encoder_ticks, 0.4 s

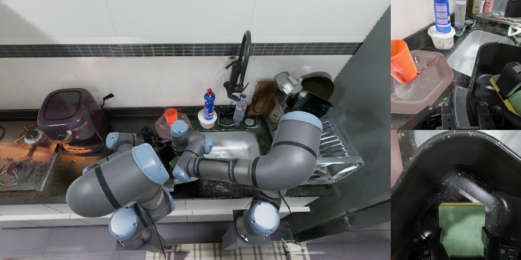R joints -28 -97 -123 -50 90 106, 336 56 74, 0 0 -100, -71 -70 0, 63. L joints -58 -87 -145 -46 40 95, 430 146 106, 33 -70 -64, -88 -46 5, 33. Camera -158 13 1083, 56 -3 -83, -3 -100 1
1724,941,654,1480,3072,3259,63,1385,1063,400,1528,2504,3135,33

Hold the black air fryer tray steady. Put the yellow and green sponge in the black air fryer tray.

1724,860,612,1600,3072,3258,52,1385,1063,400,1528,2504,3135,0
